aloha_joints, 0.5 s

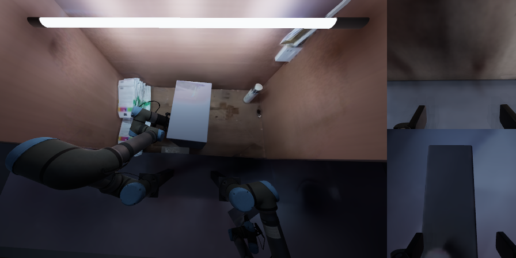R joints -77 0 94 -173 -68 -115, -395 -633 -485, 24 -36 -90, -82 -57 1, 87. L joints 75 -68 127 -160 -138 -106, 459 118 59, -5 -73 -68, 100 -7 0, 87. Camera 214 -48 895, 25 3 -97, 4 -100 -2
[1.309, -1.181, 2.223, -2.799, -2.404, -1.842, 0.99, -1.347, -0.008, 1.641, -3.025, -1.185, -2.002, 1.00]

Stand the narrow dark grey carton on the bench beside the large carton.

[1.309, -1.181, 2.223, -2.799, -2.404, -1.842, 1.00, -1.348, 0.031, 1.607, -3.026, -1.187, -1.999, 1.00]
